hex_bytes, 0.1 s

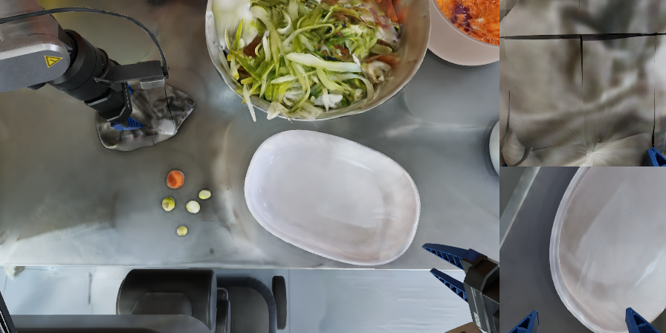R 285 582 -37, -42 81 41, -41 -58 71, 53. L -257 679 263, 19 98 2, 27 -3 -96, 67. Camera 706, -2 98 20, 100 2 0

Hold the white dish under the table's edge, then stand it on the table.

8007F180680A8037E77AB800800800800800800610
